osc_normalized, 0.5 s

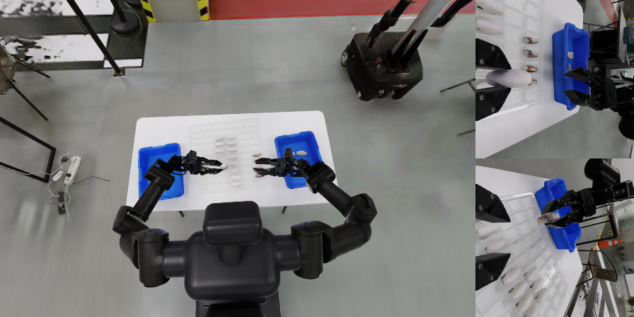R 421 -134 163, 23 91 -35, 93 -31 -20, 40. L 425 52 149, 2 -90 -43, -100 -3 1, 22. Camera 6 -22 1328, 37 -2 -93, -5 -100 0

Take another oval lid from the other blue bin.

[0.187, -0.382, -0.042, -0.262, 0.183, -0.259, 0.21, 0.196, 0.035, -0.032, 0.376, 0.009, 0.002, 1.00]
